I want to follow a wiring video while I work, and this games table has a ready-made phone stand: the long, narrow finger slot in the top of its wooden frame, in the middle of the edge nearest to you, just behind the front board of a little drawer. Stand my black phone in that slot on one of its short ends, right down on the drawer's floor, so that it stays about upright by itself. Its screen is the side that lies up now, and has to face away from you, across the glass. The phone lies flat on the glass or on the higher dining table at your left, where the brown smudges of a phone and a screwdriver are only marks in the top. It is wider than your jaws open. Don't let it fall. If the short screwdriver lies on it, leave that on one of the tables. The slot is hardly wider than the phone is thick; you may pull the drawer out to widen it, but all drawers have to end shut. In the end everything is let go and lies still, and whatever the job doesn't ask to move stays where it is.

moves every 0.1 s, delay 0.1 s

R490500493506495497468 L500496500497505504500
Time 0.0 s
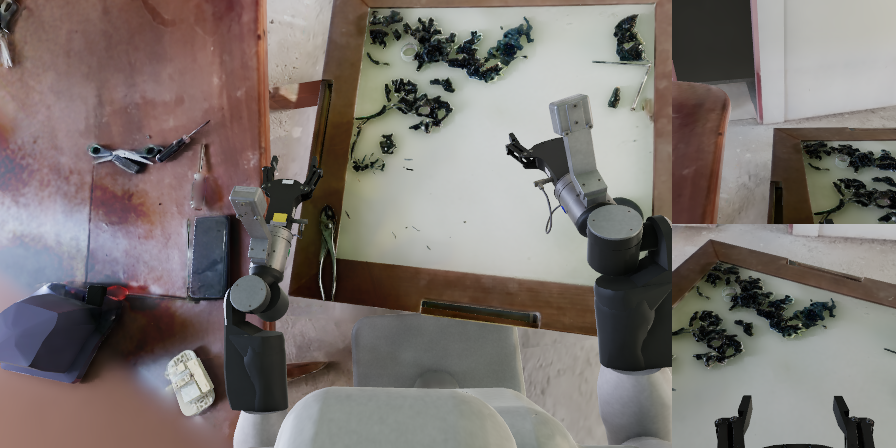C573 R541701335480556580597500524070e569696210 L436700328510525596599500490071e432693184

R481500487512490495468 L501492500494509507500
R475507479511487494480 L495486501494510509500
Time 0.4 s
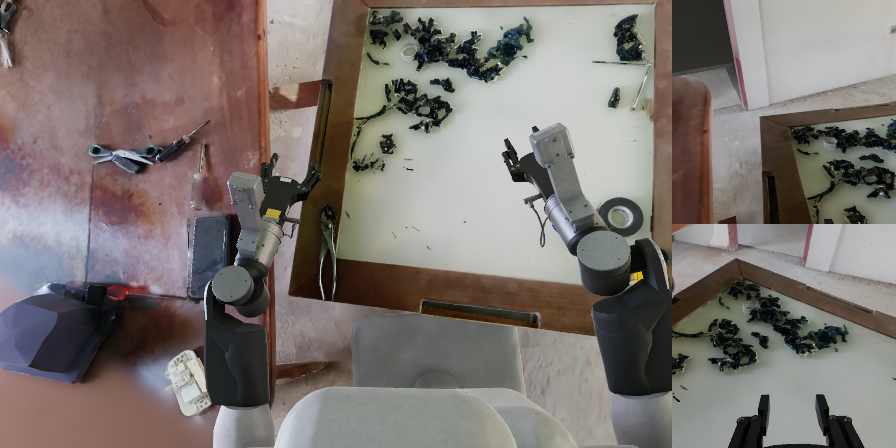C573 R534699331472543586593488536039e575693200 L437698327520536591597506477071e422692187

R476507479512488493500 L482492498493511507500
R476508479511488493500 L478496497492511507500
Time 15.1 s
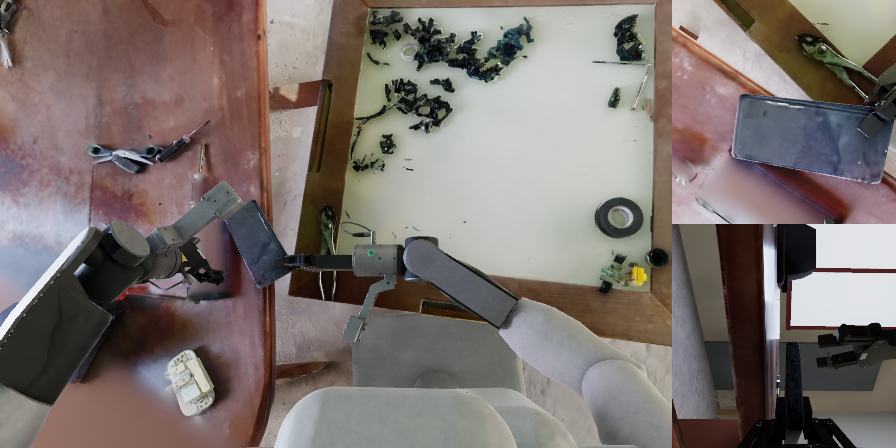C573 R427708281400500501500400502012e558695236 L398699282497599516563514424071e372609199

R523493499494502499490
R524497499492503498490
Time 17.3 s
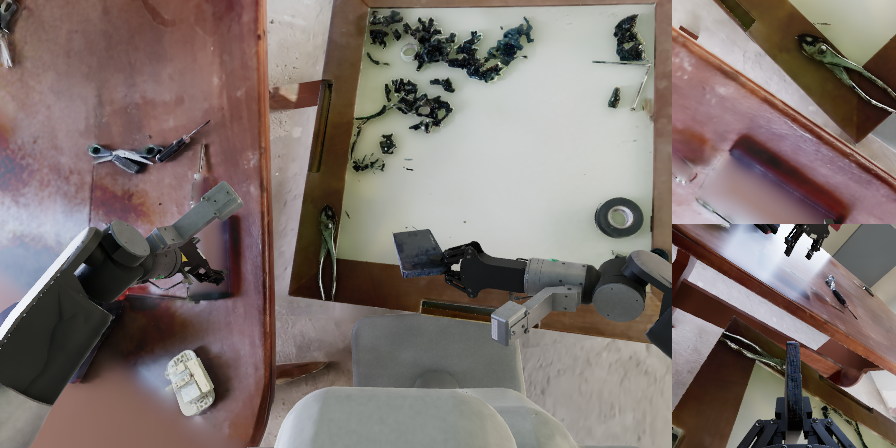C573 R499700278407531519498444583012e616659212 L398699282497599516563514424071e372609199

R530503491487503496490
R533503489485504496490
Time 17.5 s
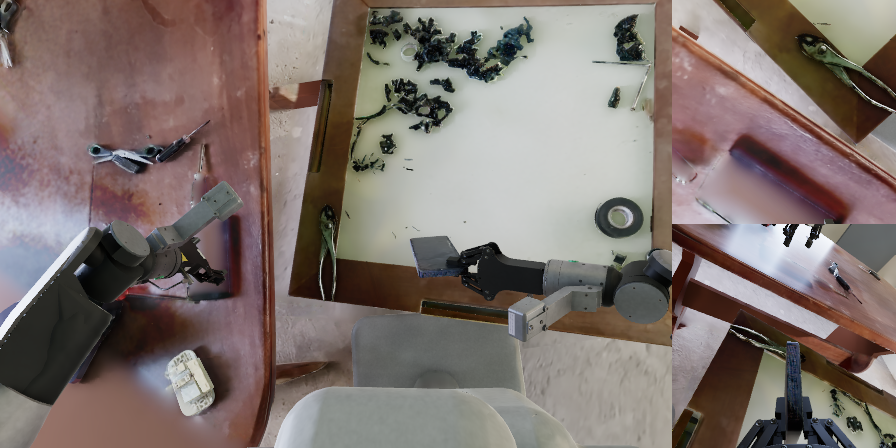C573 R505700278408535519499451587012e620648213 L398699282497599516563514424071e372609199

R524505489489502496490
R521510481487500495490
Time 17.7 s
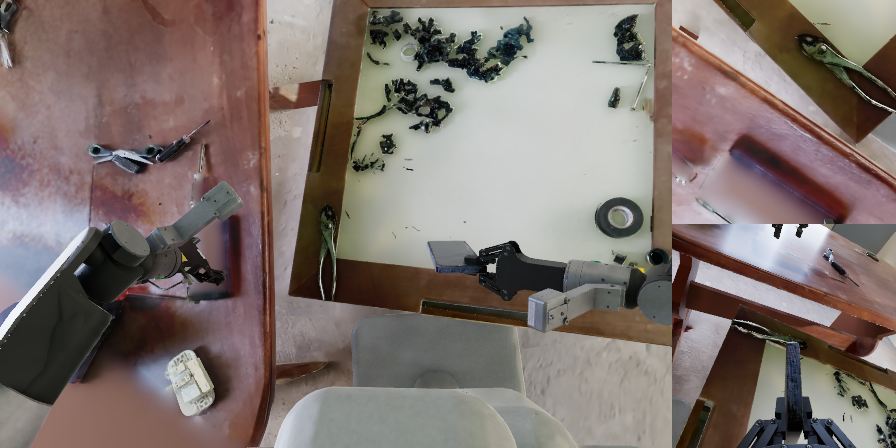C573 R512699278410538519502459591012e623637216 L398699282497599516563514424071e372609199

R525508480483504497490
R519503491489506499490
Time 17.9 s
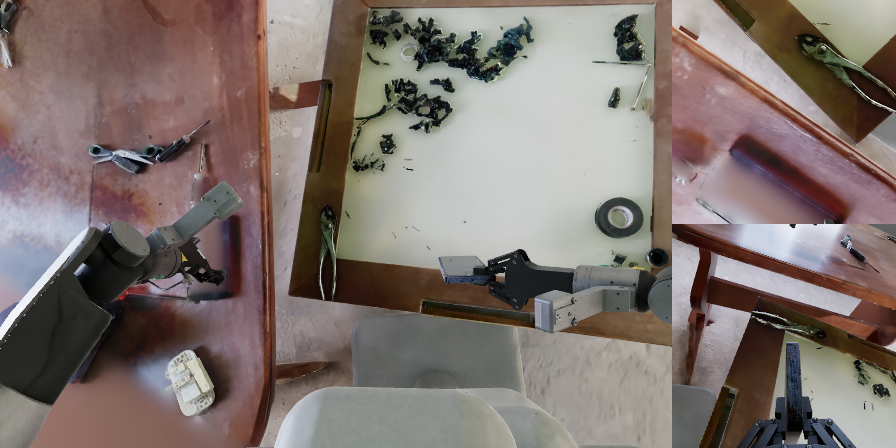C573 R516702273411544515500469595012e623635212 L398699282497599516563514424071e372609199

R514503491491504499490
R514504487489503498490
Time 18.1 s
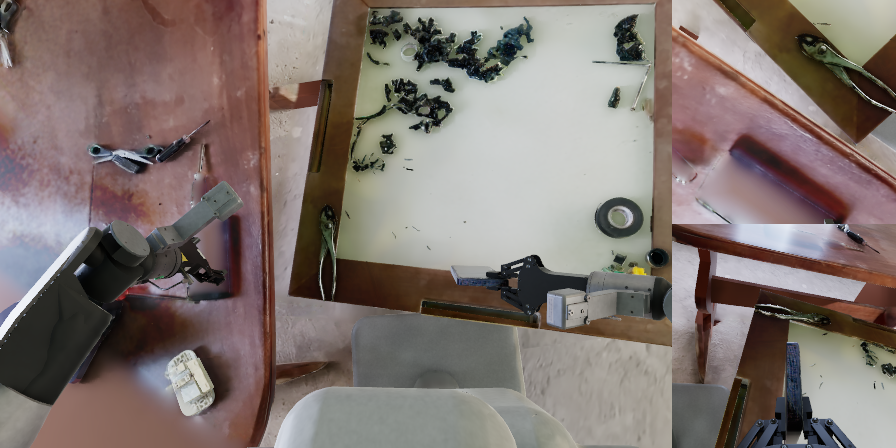C573 R520703272413546515504476597012e622638204 L398699282497599516563514424071e372609199

R514504488489504498490
R508501493494502499490
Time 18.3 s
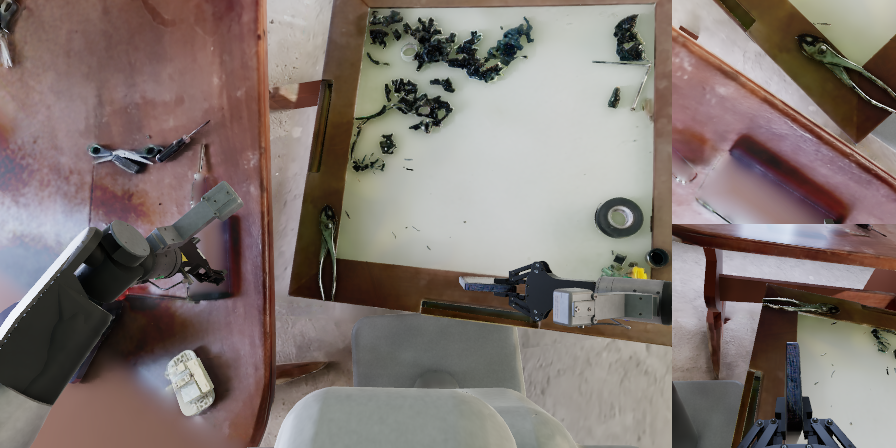C573 R523704269414549513506484599012e621639200 L398699282497599516563514424071e372609199

R506501494496502500490
R507502493494502499490
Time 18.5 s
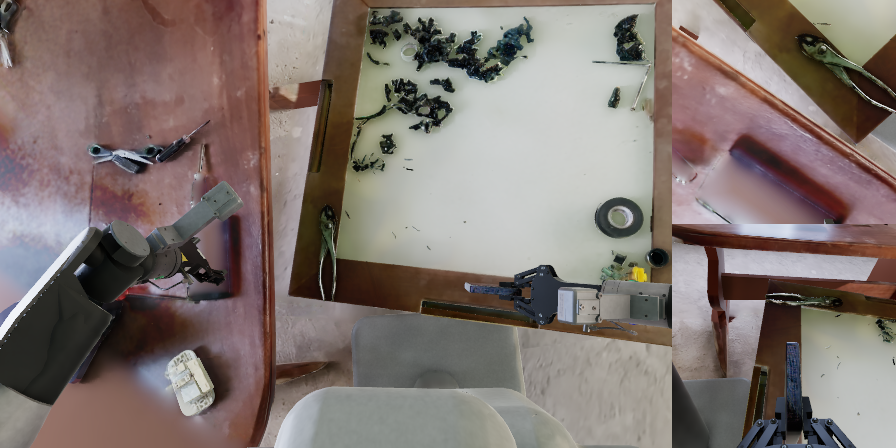C573 R525704268415550513508488599012e620639197 L398699282497599516563514424071e372609199

R507502493494501499490
R505501494496501500490
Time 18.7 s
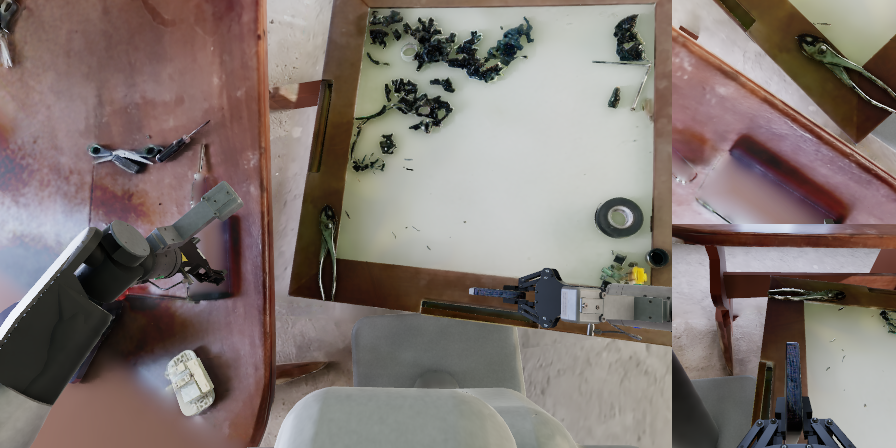C573 R526705267415552512509492599012e620639195 L398699282497599516563514424071e372609199

R505501495496501500490
R505501494495501499490
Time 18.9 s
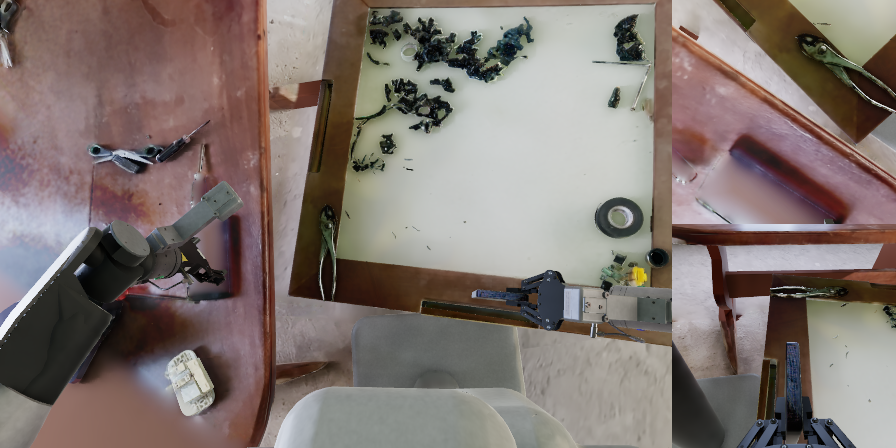C573 R527705266416552511510495599012e619639194 L398699282497599516563514424071e372609199

R506502495496501499490e495506490
R504501495497501500490e495507490
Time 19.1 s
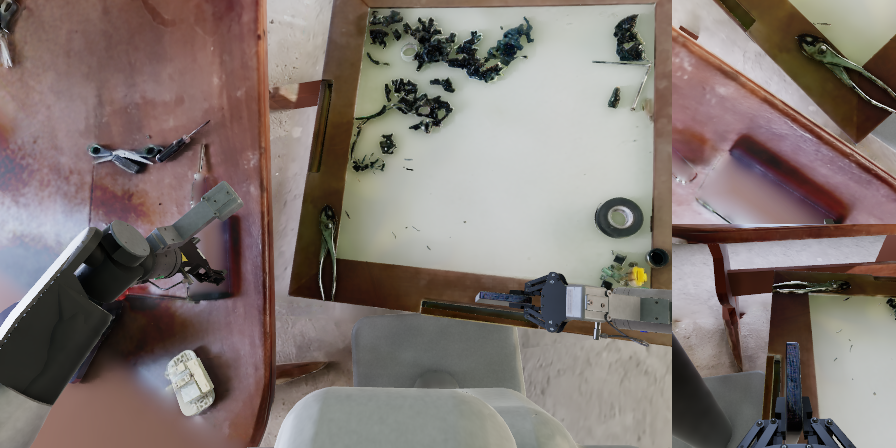C573 R529706264416554510511498599012e619639192 L398699282497599516563514424071e372609199

R501499499
hold
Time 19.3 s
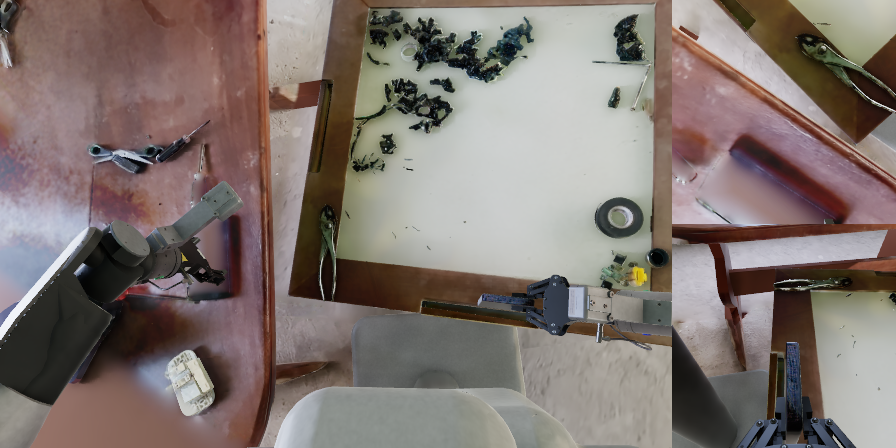C573 R529706264416554510512500599012e618640191 L398699282497599516563514424071e372609199

hold
hold
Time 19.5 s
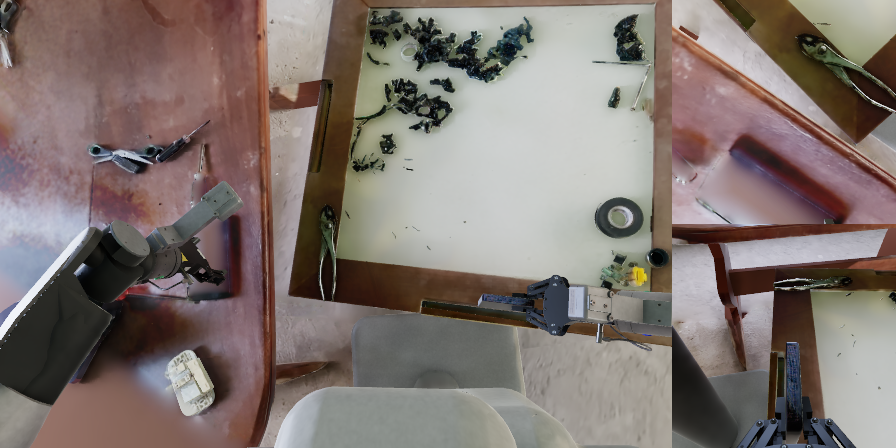C573 R529706264416554510512500599012e618640190 L398699282497599516563514424071e372609199

hold
R499500498
R499502495
R499502495
R499503494
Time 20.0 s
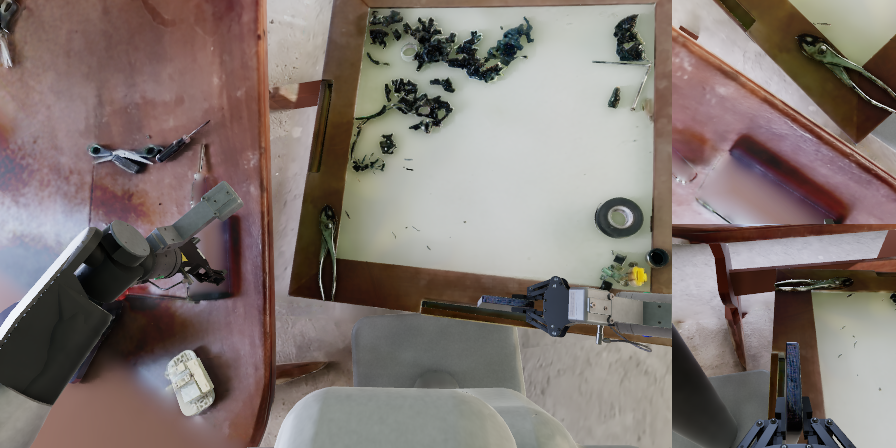C573 R529706263416554510512500599012e618640190 L398699282497599516563514424071e372609199

R499504493e494506490
R499503495e494507491
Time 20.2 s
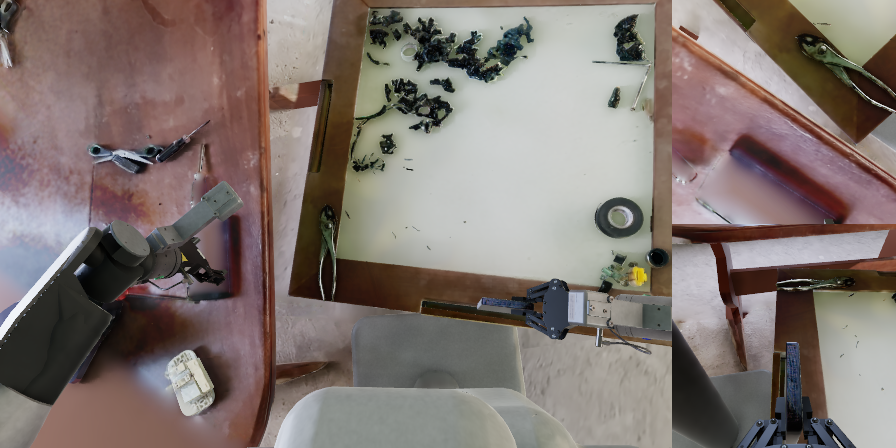C573 R529707262416554510511500599012e617641189 L398699282497599516563514424071e372609199

hold
hold
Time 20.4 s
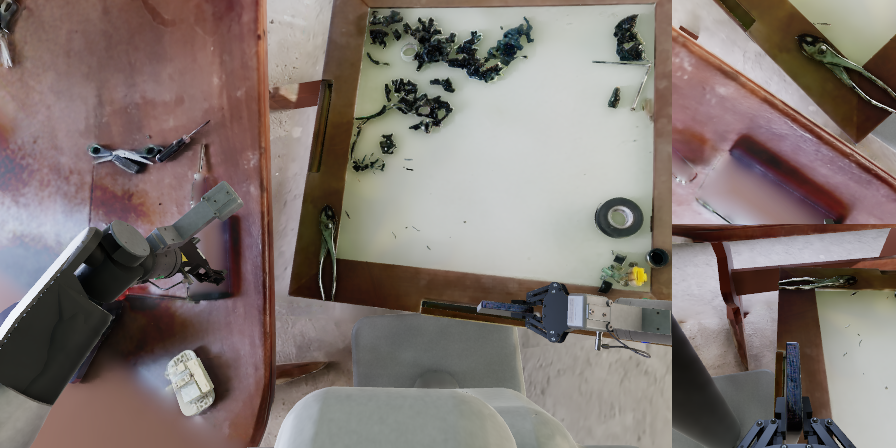C573 R529707261416554510512500599012e616642187 L398699282497599516563514424071e372609199

hold
hold
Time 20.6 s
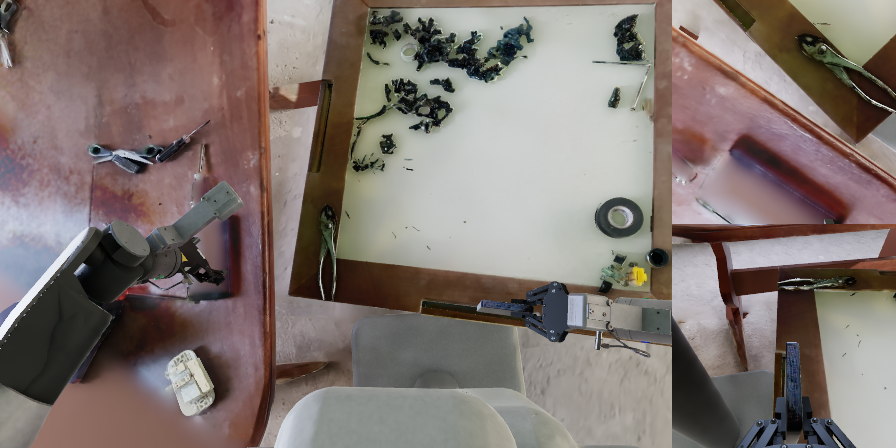C573 R529707261416554510512500599012e616642187 L398699282497599516563514424071e372609199

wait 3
R500504499
R500507499500501500490
R501507500
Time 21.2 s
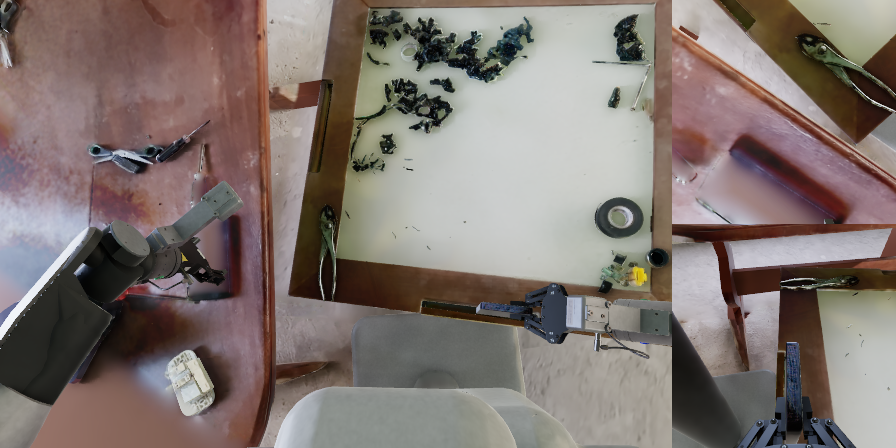C573 R529708261416554510512500599012e616642187 L398699282497599516563514424071e372609199

R501506501
R501506501
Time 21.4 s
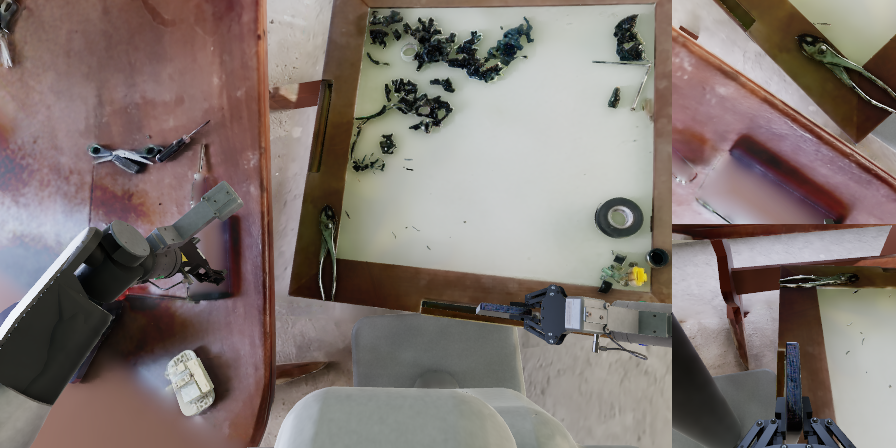C573 R529709260416554510512500599012e616642187 L398699282497599516563514424071e372609199

R501506501
R501506501
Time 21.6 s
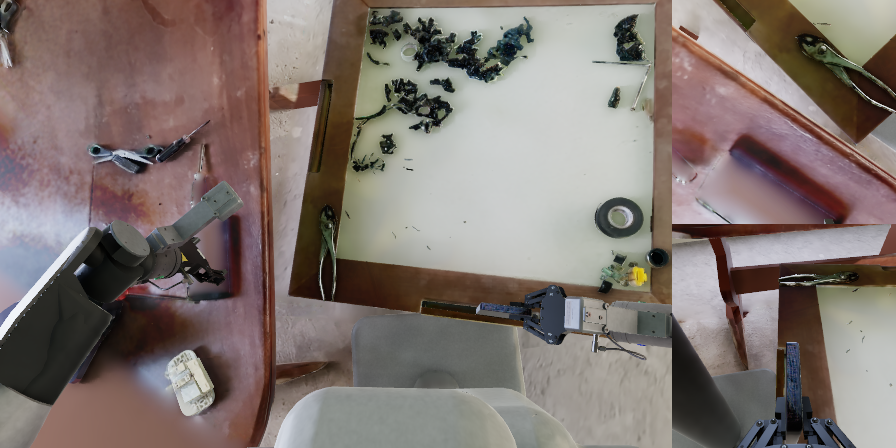C573 R529711260416554510512500599012e616643187 L398699282497599516563514424071e372609199

R501506501
R500506501
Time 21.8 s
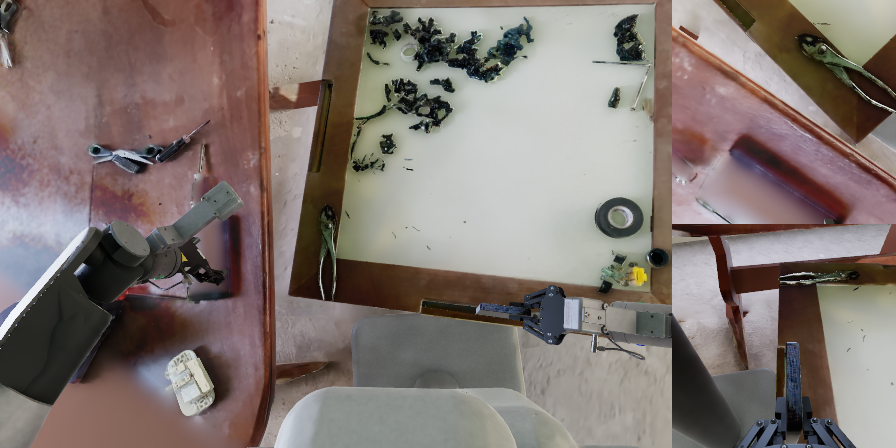C573 R529712260416554510512500599012e616643188 L398699282497599516563514424071e372609199

R500505501
R501503502
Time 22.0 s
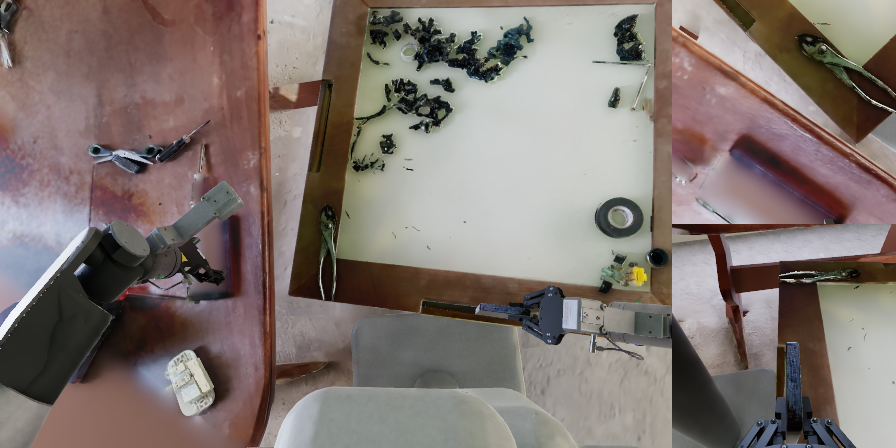C573 R529713260416554510512501599012e617643188 L398699282497599516563514424071e372609199

R501502502
hold
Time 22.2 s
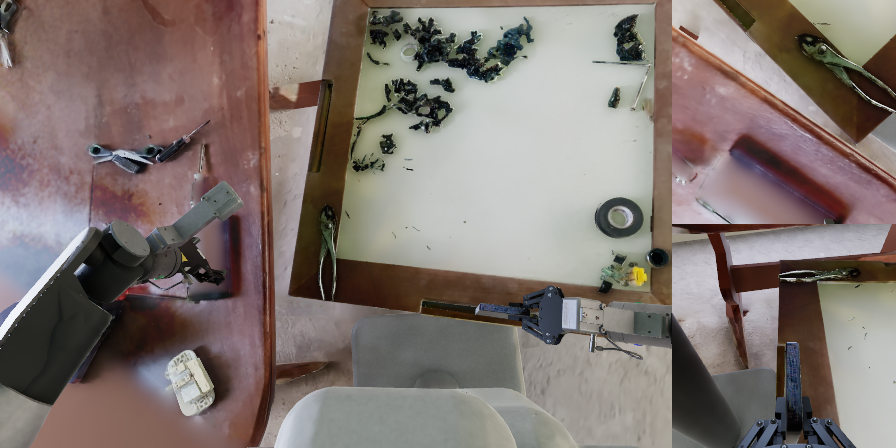C573 R529713260416554510512501599012e617643189 L398699282497599516563514424071e372609199

hold
hold
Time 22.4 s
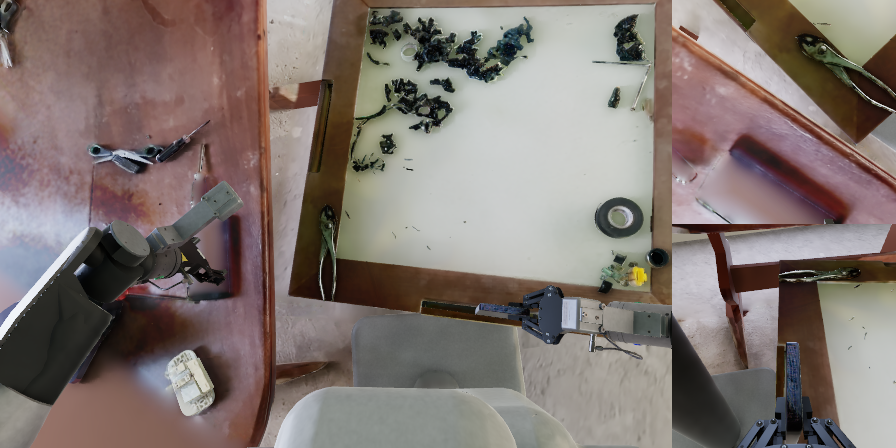C573 R529713261416554510512500599012e617643189 L398699282497599516563514424071e372609199

R501507501500500500506
R501515501
R501519500
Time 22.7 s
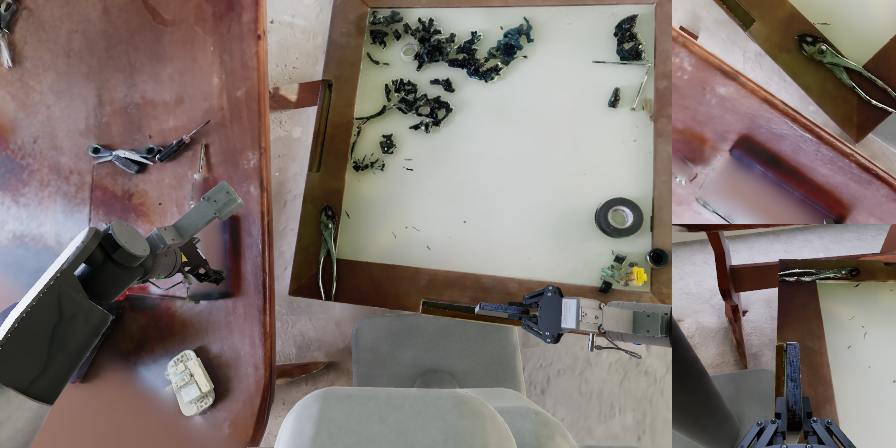C573 R529715261416554510512500599012e617643190 L398699282497599516563514424071e372609199

R500517500
R500510500
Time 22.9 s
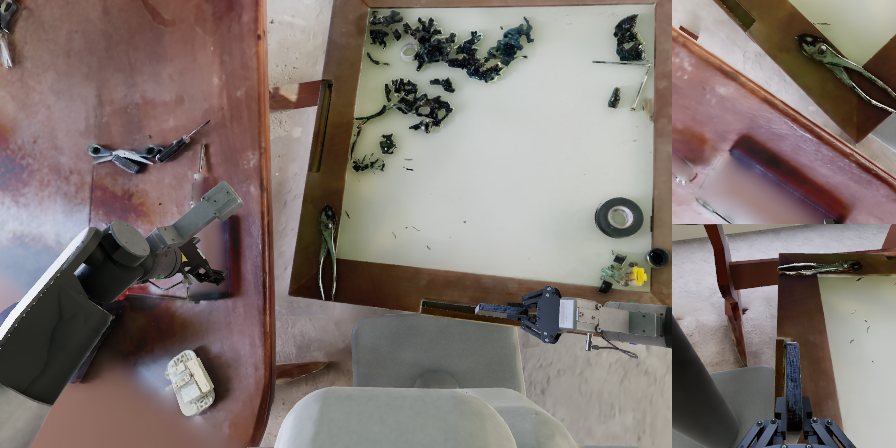C573 R529719261416554510512501599012e618644192 L398699282497599516563514424071e372609199

R500509501
R500510501
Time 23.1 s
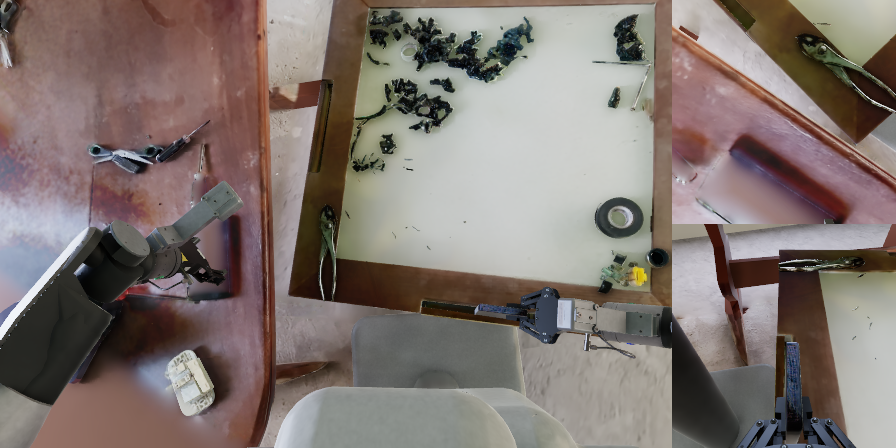C573 R529721261416554510512501599012e618645193 L398699282497599516563514424071e372609199

R501509501
R500507501
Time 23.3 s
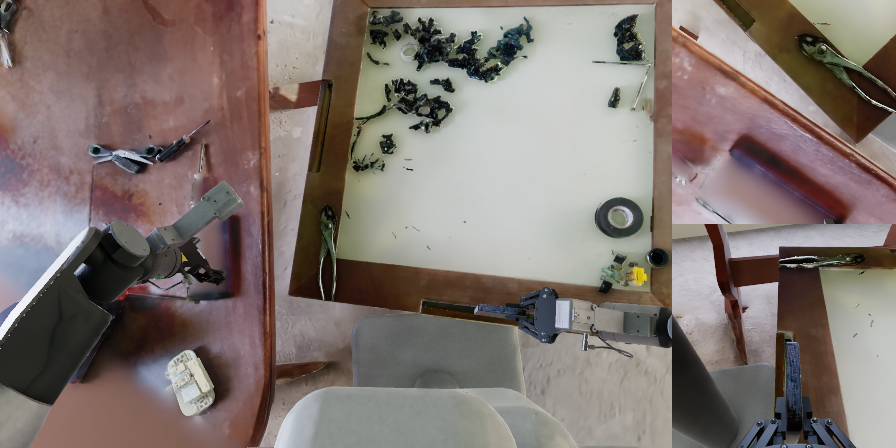C573 R529723261416554510512501599012e618646194 L398699282497599516563514424071e372609199

R500507501
R500505500
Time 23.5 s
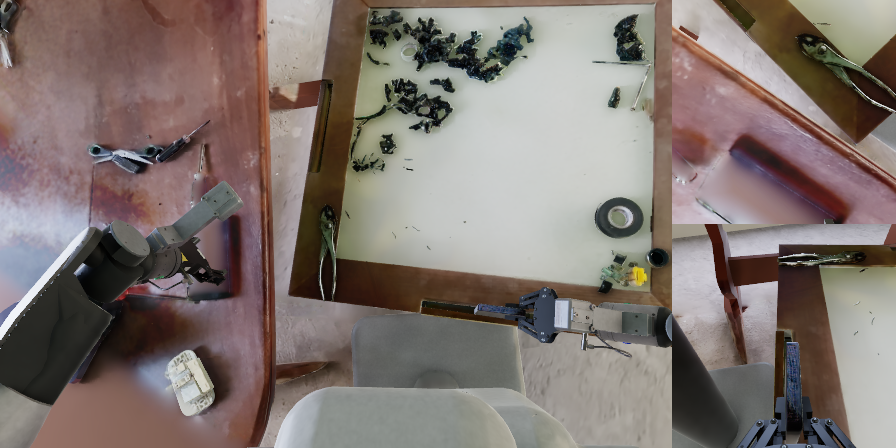C573 R529724261416554510512501599012e618646195 L398699282497599516563514424071e372609199

R501505501
R500506501
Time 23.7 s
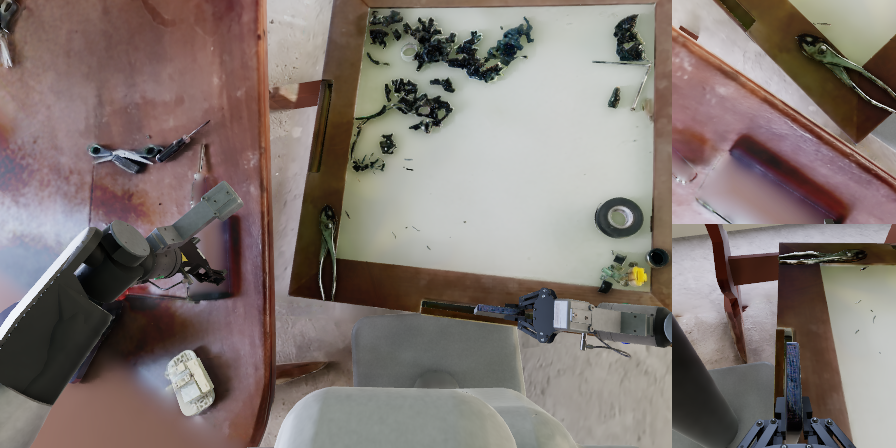C573 R529725261416554510512501599012e618647195 L398699282497599516563514424071e372609199

R500504501
R502503500
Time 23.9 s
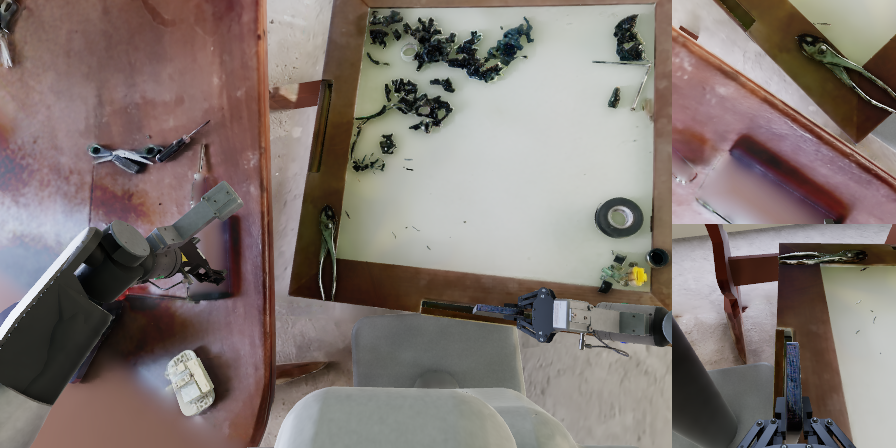C573 R528726261416553510512500599012e618647195 L398699282497599516563514424071e372609199

R502503500
R502503500
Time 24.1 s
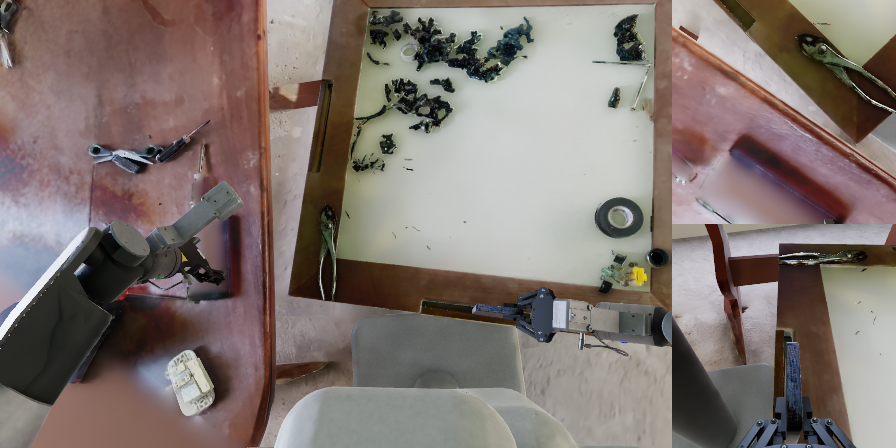C573 R528726261416553510512500599012e618648195 L398699282497599516563514424071e372609199

R502503500
R502503500
R502503500
R502503500
R502503500
R502503500
R502503500
R502503500
R502503500
R502502500500501499531
R502501500500501499531
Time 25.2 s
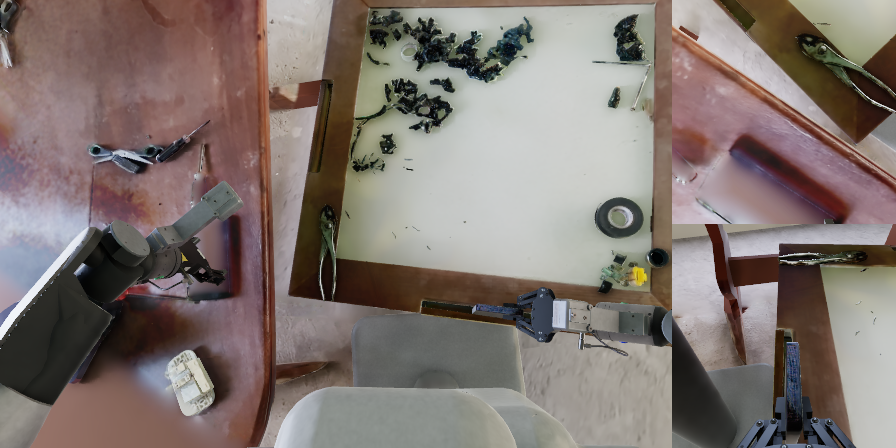C573 R529726261416554510512500599016e618648195 L398699282497599516563514424071e372609199

R500497499500500500521
R499497500
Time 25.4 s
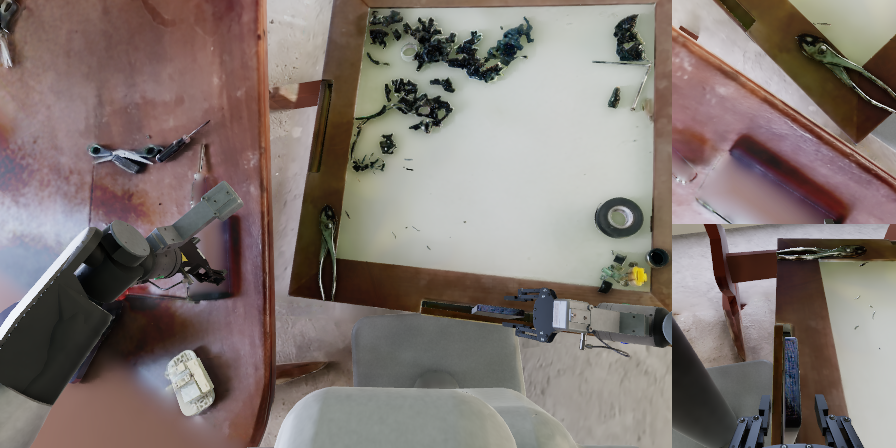C573 R529727261417554511513500599040e618647195 L398699282497599516563514424071e372609199

R504493499
R510488497
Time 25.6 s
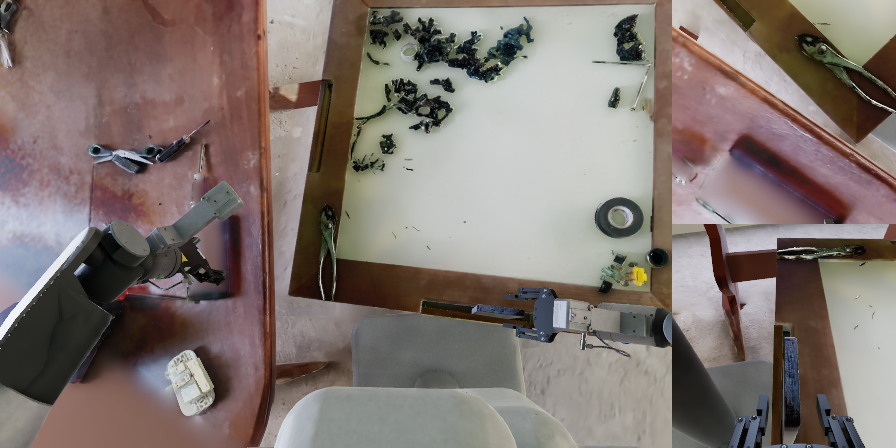C573 R530726261417554511513500599041e618647195 L398699282497599516563514424071e372609199

R515484496
R516482496
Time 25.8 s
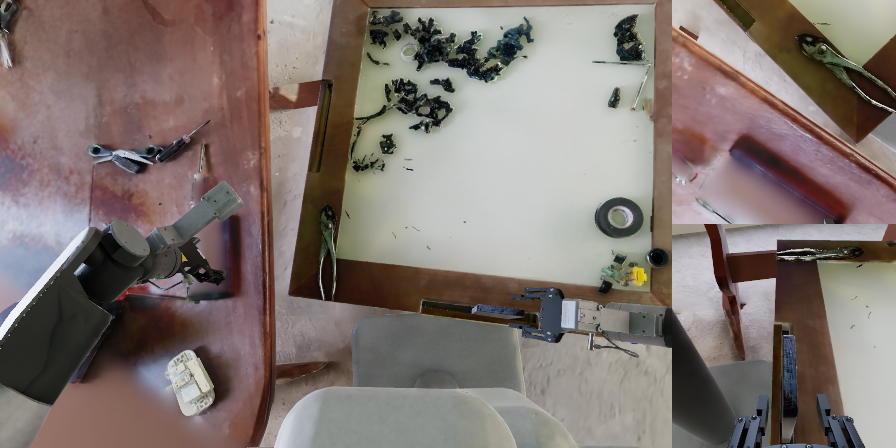C573 R532724261417554511513500599041e618645193 L398699282497599516563514424071e372609199

R518478496
R519475495
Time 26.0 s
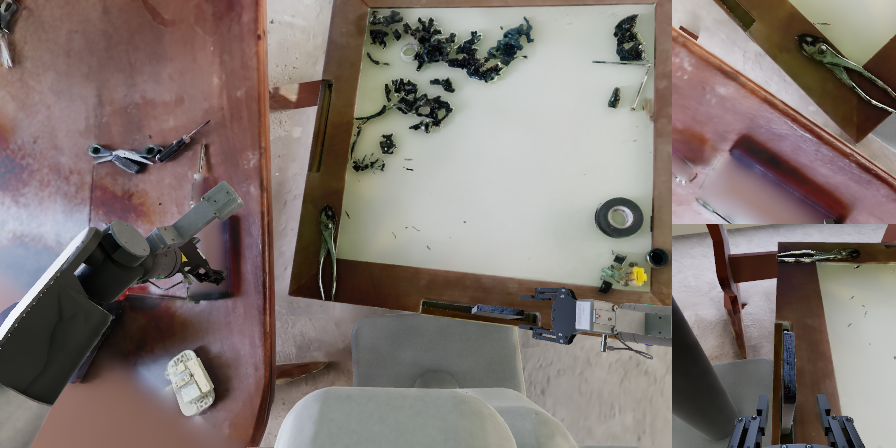C573 R536720260417554510512500599041e617642190 L398699282497599516563514424071e372609199

R521474496
R521473496e486500475
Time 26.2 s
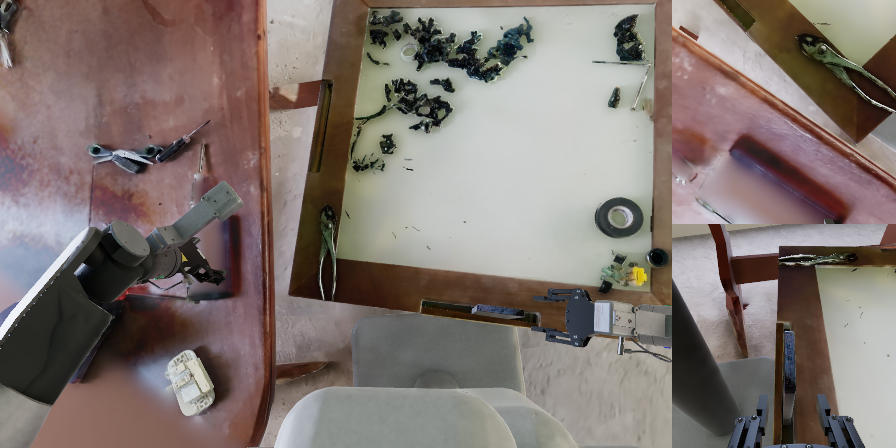C573 R540715260417554510512501599041e616641186 L398699282497599516563514424071e372609199

R512484498e490503483
R503493502
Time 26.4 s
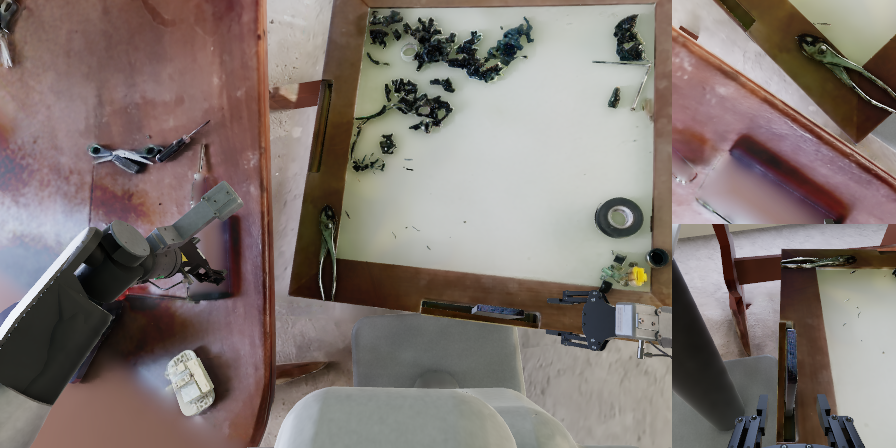C573 R544711259417555510512501599041e614641182 L398699282497599516563514424071e372609199

R499497501
R498497500
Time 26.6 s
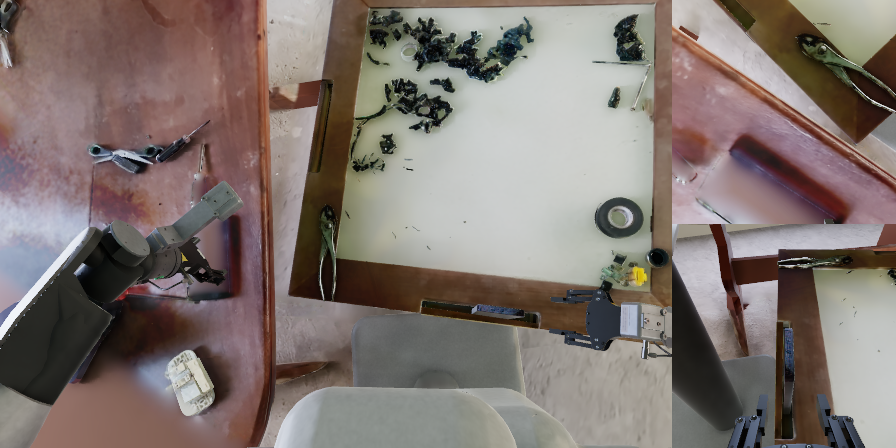C573 R545710259417555511513501599041e613641180 L398699282497599516563514424071e372609199

R498498500
R498498500
R499498500
hold
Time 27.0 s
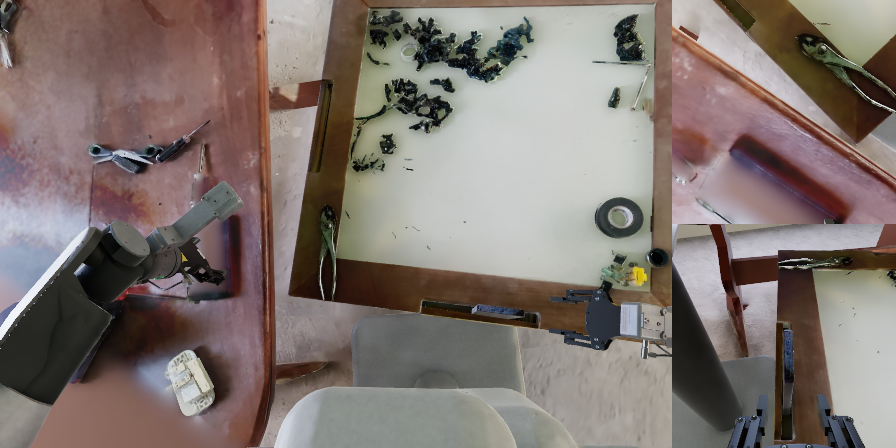C573 R545710259417554511513500599041e613641180 L398699282497599516563514424071e372609199

hold
hold
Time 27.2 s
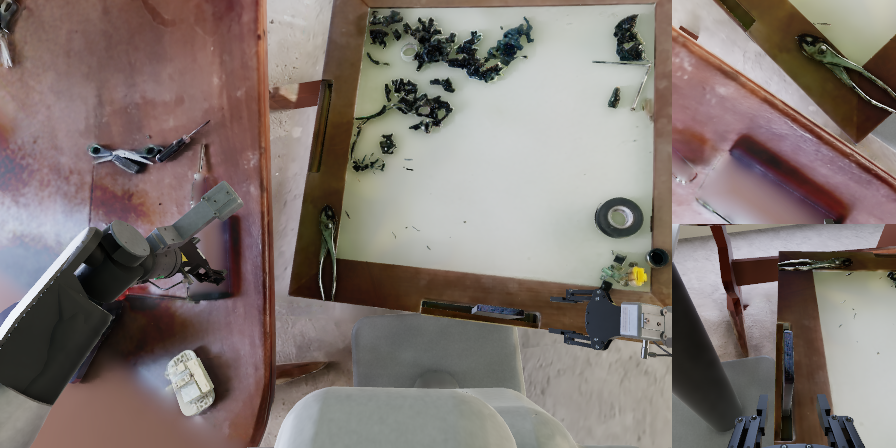C573 R545710259417554510513500599041e613641180 L398699282497599516563514424071e372609199

hold
hold
